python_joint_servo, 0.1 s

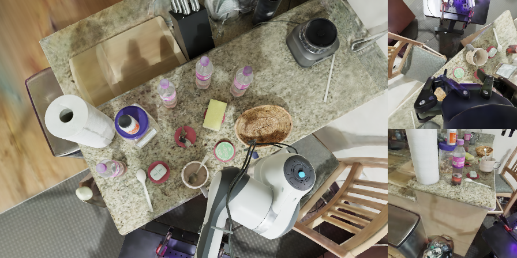R joints 2 -2 -13 -106 7 97 -16, 517 -65 208, -9 14 -99, -4 99 14, 86. Camera 487 80 1079, 16 5 -99, 28 -96 0
arm.servo_j([0.036, -0.040, -0.225, -1.842, 0.129, 1.689, -0.283])
arm.gripper.move(0.086)

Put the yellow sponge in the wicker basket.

arm.servo_j([0.055, 0.065, -0.207, -1.738, 0.138, 1.695, -0.233])
